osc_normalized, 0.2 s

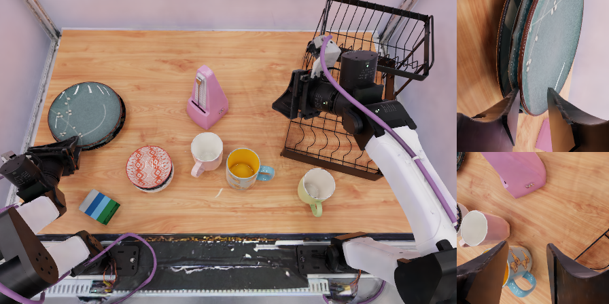R 337 -153 227, 59 60 -54, 45 -80 -39, 40. L 301 400 63, 87 17 -46, 47 -6 88, 29. Camera -28 -12 819, 37 -2 -93, -1 -100 2

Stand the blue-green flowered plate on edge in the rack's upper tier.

[0.174, 0.004, 0.309, 0.346, -0.143, -0.023, 0.07, 0.000, 0.000, 0.000, 0.000, 0.000, 0.000, 0.31]
